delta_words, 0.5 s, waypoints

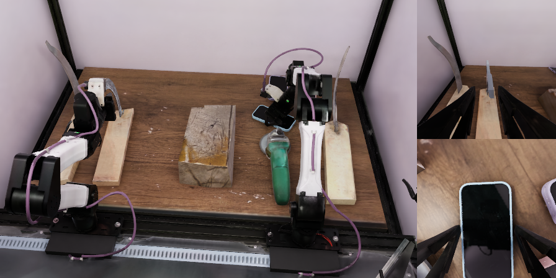R 240 1031 1163, -34 91 23, 58 1 82, 87. L -322 827 1024, 3 15 99, 100 -1 -2, 35. Camera 1045, 0 70 71, 100 0 0

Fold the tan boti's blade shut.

R left 1 up 76 near 15 tipaway 1 cw 14 open 1 L up 28 near 5 tipaway 17 ccw 1 open 1
